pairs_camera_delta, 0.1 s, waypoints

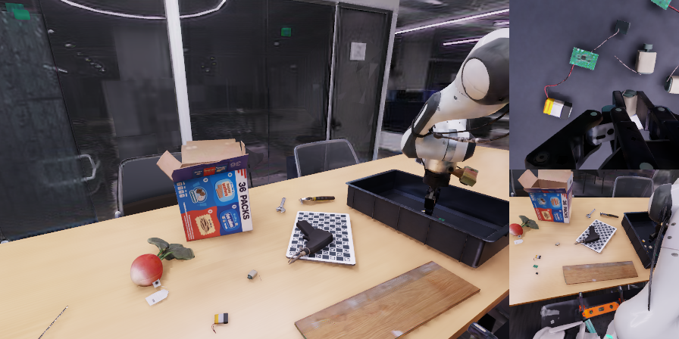R 636 159 905, 2 95 31, -68 24 -70, 19. Camera 506, -2 -95 -32

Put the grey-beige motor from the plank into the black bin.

position x=+2 y=+17 z=+11 rotation rx=+0.4 ry=+0.1 rz=-0.4 grip=-19
